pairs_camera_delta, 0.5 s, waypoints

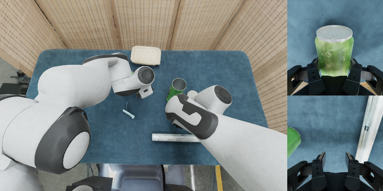R 157 115 778, -29 36 89, -1 92 -38, 42. L -51 -69 918, -19 3 98, -87 47 -18, 53. Camera 854, 0 -37 -93

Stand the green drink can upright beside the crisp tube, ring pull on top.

R: position x=-83 y=+32 z=-22 rotation rx=+1.4 ry=-1.1 rz=+15.4 grip=-1 | L: position x=+6 y=-11 z=-51 rotation rx=-11.1 ry=+4.4 rz=-4.9 grip=-40
